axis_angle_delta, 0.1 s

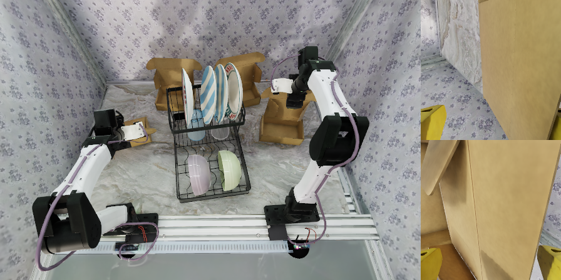R 438 -360 193, 42 -9 -90, 89 -17 43, 75. L 337 343 143, 68 16 -72, -70 -15 -69, 74. Camera -141 9 852, 50 -3 -86, -6 -100 -1

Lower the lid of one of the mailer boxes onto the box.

right position: -3.5 0.4 0.1; rotation: 0.40 0.91 0.08 1.2; gripper: 7.5
left position: -0.1 0.0 -0.1; rotation: 0.27 -0.19 0.94 0.3; gripper: 7.5
